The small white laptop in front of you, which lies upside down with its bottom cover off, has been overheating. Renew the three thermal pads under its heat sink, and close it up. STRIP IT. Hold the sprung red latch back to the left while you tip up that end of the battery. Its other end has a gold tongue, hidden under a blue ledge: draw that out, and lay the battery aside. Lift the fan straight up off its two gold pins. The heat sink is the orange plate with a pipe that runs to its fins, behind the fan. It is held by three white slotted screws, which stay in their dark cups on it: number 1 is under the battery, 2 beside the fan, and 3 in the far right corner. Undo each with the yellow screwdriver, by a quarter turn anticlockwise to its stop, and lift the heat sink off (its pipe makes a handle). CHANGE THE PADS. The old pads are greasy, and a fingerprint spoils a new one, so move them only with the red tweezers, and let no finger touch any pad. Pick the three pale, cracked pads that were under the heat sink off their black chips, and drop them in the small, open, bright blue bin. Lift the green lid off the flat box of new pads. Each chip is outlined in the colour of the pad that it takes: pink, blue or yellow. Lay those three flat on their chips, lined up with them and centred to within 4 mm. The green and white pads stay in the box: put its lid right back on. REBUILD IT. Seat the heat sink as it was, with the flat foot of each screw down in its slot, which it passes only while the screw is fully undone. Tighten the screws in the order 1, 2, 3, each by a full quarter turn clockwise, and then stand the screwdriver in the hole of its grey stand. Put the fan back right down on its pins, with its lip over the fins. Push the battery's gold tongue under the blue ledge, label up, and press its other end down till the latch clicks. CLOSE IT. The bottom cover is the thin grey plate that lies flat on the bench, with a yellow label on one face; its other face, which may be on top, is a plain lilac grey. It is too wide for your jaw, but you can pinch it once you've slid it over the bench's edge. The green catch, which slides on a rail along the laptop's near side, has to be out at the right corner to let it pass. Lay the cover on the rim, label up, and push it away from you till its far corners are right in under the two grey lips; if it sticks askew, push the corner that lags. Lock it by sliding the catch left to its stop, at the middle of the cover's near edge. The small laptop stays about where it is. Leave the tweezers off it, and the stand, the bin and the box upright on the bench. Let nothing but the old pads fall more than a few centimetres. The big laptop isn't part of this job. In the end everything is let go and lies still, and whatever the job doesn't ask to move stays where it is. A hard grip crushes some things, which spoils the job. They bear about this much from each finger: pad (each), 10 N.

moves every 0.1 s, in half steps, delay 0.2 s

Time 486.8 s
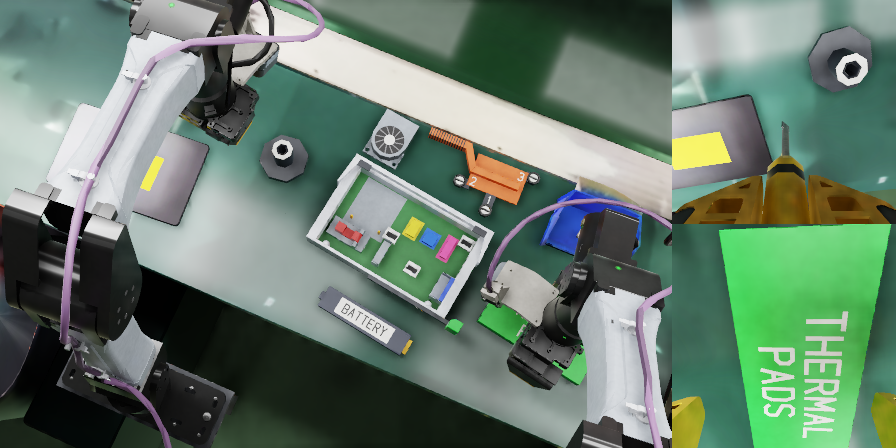C577 R563760270495600494555507583082 L464734330500600499585499448019

R506488504502500493500
R506496500498500494500
R508498499496502495500
R508498499496502495500
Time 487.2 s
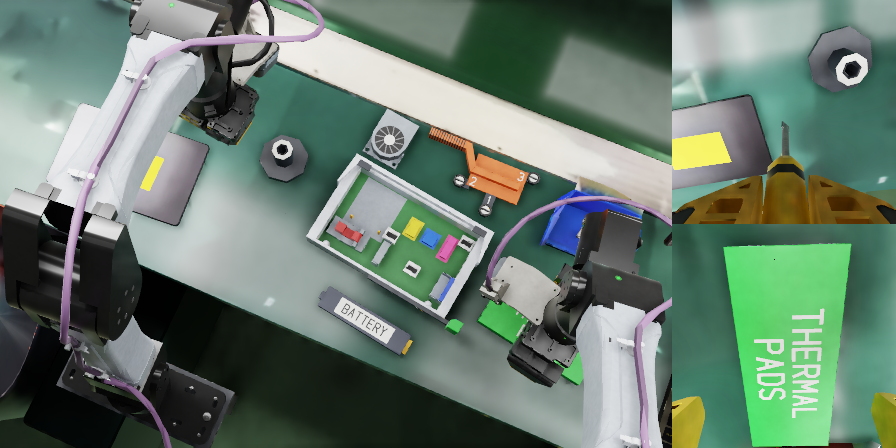C577 R563756272497600500555501584082 L464734330500600499585499448019

R508496499498502494500
R507496502498500494500
R507498502
R505498502
R504498505
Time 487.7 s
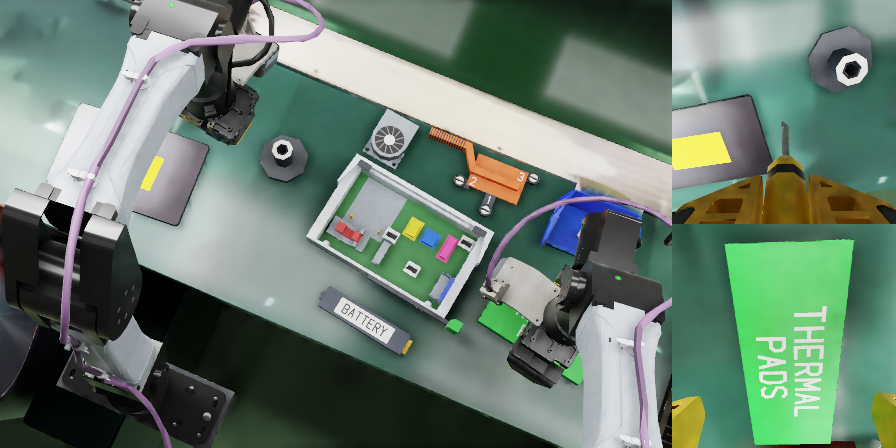C577 R563755271498600499555502583082 L464734330500600499585499448019

R501498504
hold
hold
hold
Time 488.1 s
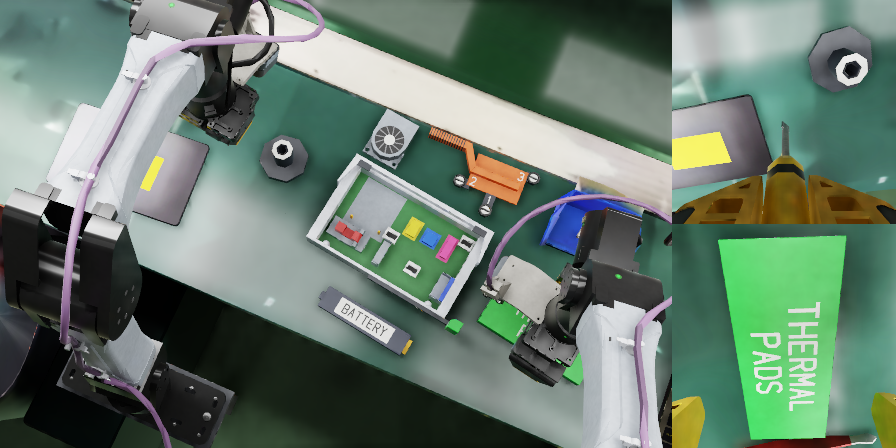C577 R564755272499600500555501583082 L464734330500600499585499448019

hold
R499488498
R500474500
R497446510
R494426517
R485430549501494502500
